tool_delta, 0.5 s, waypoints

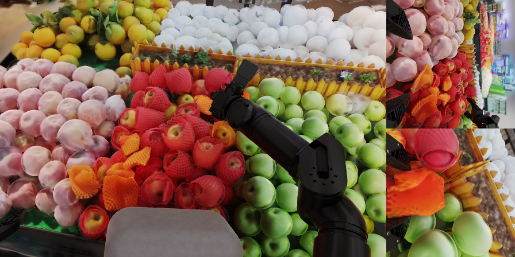R 136 769 755, 20 72 67, 84 22 -49, 74. L -434 704 373, 53 26 81, 84 0 -54, 92. Camera 918, 0 76 65, 100 0 0

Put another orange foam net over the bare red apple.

R499500501500500499518
